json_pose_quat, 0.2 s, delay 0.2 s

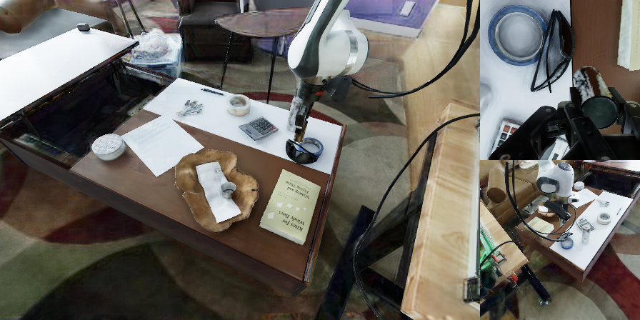R 491 -104 158, -7 13 -99, -15 98 14, 34. Camera 323 501 688, 36 -53 -77, -81 -59 3
{"arm": {"position": [0.491, -0.104, 0.158], "rotation": [0.029, 0.077, -0.994, -0.068], "gripper": 0.034}}

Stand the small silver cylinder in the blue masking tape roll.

{"arm": {"position": [0.470, -0.156, 0.163], "rotation": [0.012, 0.039, -0.998, -0.057], "gripper": 0.000}}
